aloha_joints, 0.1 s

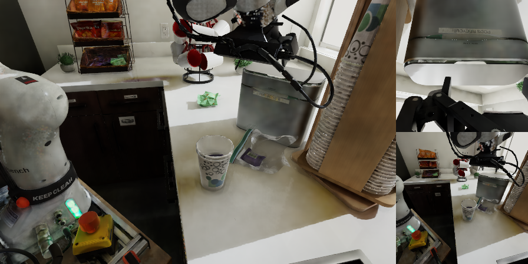R joints 14 -21 -50 -137 26 158 -59, 503 -326 270, 70 -1 -71, 2 100 1, 89. Camera -80 -517 419, 68 49 -55, 59 -81 0
[0.251, -0.373, -0.864, -2.384, 0.456, 2.757, -1.029, 0.99]

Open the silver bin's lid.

[0.260, -0.363, -0.874, -2.370, 0.467, 2.759, -1.045, 0.99]
